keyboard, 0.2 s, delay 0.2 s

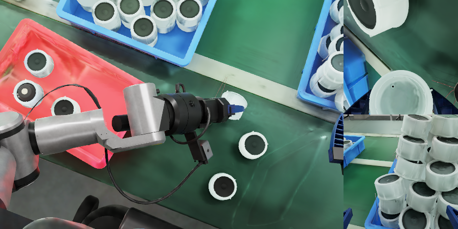R 390 810 114, 7 29 95, 99 5 -9, 102. L 141 988 176, 70 69 18, -71 70 7, 62. Camera 1047, 0 99 16, 100 0 0

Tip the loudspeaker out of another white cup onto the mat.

L> f1 s1 k16 q16 l4 x16
